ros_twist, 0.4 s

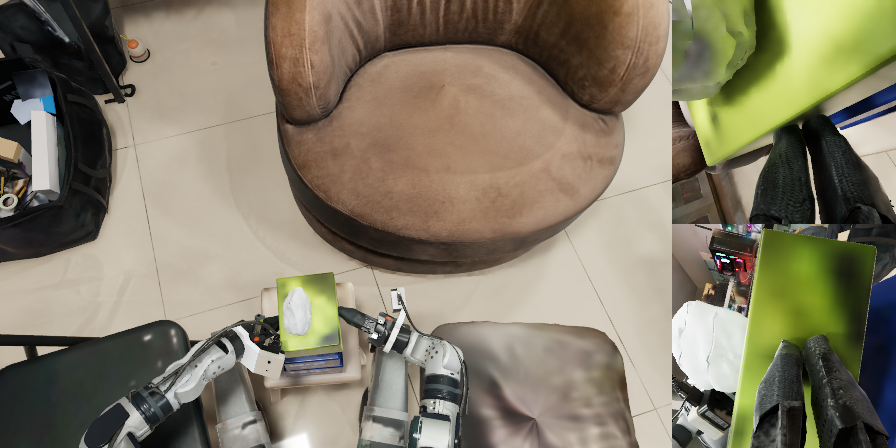R 329 -41 501, 41 91 3, 18 -5 -98, 0. L 307 85 503, 53 -57 -63, -61 25 -75, 0. Camera 64 -18 1524, 40 0 -92, 2 -100 1

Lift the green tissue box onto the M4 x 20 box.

right_twist: {linear: {x: -0.003, y: -0.002, z: -0.075}, angular: {x: -0.19, y: -0.02, z: -0.10}}
right_gripper: {position: 0.000}
left_twist: {linear: {x: -0.003, y: -0.002, z: -0.073}, angular: {x: 0.06, y: 0.02, z: 0.03}}
left_gripper: {position: 0.000}
